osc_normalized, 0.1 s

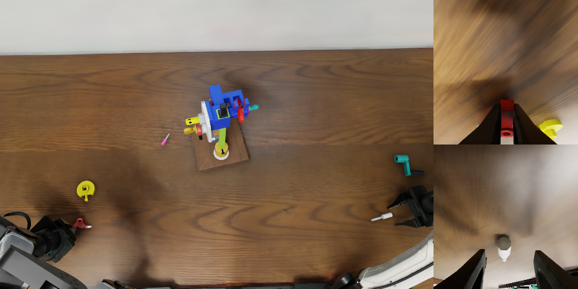R 200 -450 25, -12 48 -87, -97 -24 0, 42. L 184 429 16, 37 -12 -92, 71 67 20, 10. Camera 50 42 932, 38 -1 -93, -3 -100 0

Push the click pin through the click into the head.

[-0.002, 0.008, -0.014, 0.000, 0.000, 0.000, 0.07, 0.000, 0.000, 0.000, 0.000, 0.000, 0.000, 1.00]
